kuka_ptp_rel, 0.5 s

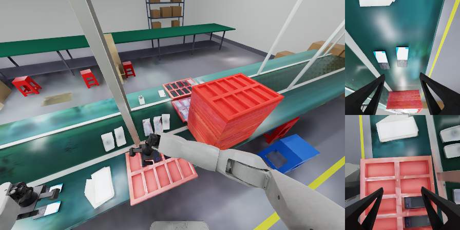R joints -47 -9 81 75 -4 -34 52, 465 248 155, -14 48 -87, 96 29 1, 87. L joints -38 45 31 -91 -50 -1 76, 242 732 148, -6 23 -97, -96 -28 -1, 79. Torso joints -167. Base. Camera 158 59 883, 69 0 -72, 0 -100 0

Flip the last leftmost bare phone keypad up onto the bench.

END
